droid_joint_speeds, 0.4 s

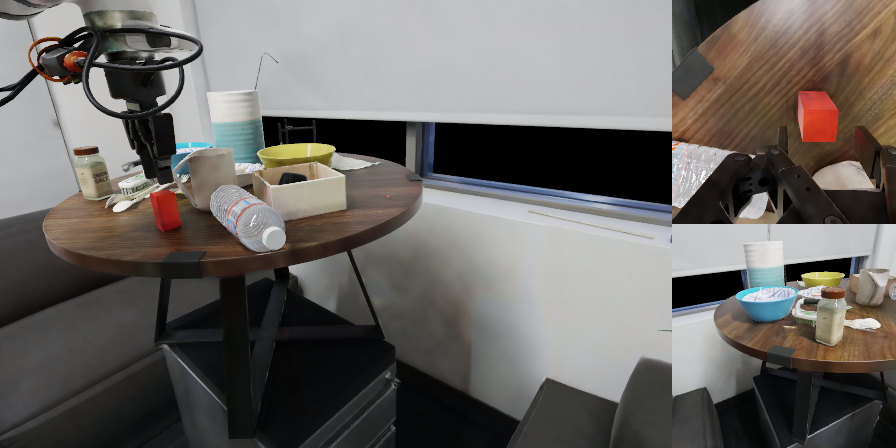R joints 10 -34 -16 -148 -11 116 12, 373 -47 89, 2 0 -100, 17 98 0, 52. Camera 75 -612 221, 74 56 -37, 59 -81 -4

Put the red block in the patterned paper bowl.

[0.03, 0.00, -0.03, 0.00, -0.02, 0.00, 0.01, 0.41]
